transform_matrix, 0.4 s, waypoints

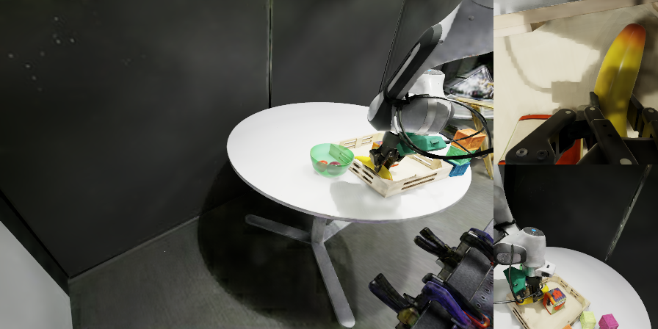R 500 -250 37, 12 -8 -99, 44 90 -2, 32. Camera 198 525 542, 69 -46 -56, -57 -82 -4
matrix: -0.889 0.442 0.118 0.500 0.434 0.897 -0.085 -0.250 -0.143 -0.024 -0.989 0.037; gripper: 0.032

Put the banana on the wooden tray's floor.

matrix: -0.887 0.444 0.129 0.505 0.436 0.896 -0.083 -0.252 -0.153 -0.017 -0.988 0.033; gripper: 0.016
